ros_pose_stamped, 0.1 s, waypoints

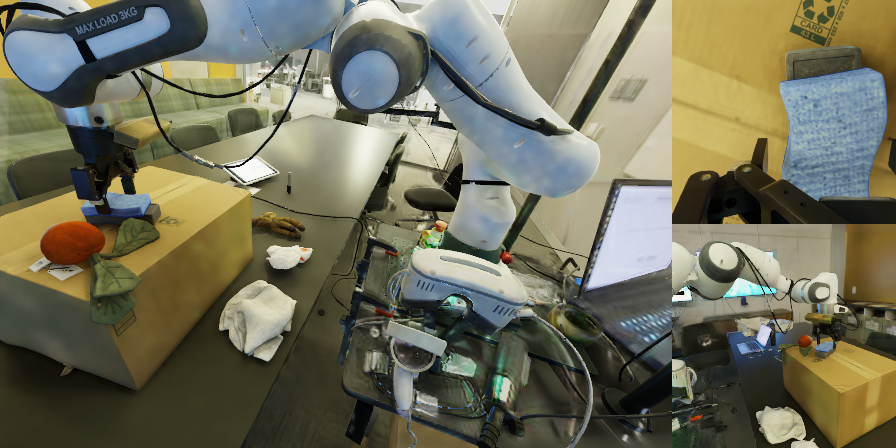R 747 207 301, -1 0 -100, -39 92 1, 84. Camera 198 564 625, 17 -84 -52, -95 -28 15
pose: {position: {x: 0.7467, y: 0.2074, z: 0.3005}, orientation: {x: 0.197, y: -0.980, z: -0.002, w: 0.004}}
gripper: {position: 0.0845}

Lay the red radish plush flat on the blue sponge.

pose: {position: {x: 0.7387, y: 0.2209, z: 0.3546}, orientation: {x: 0.200, y: -0.980, z: 0.001, w: 0.004}}
gripper: {position: 0.0846}
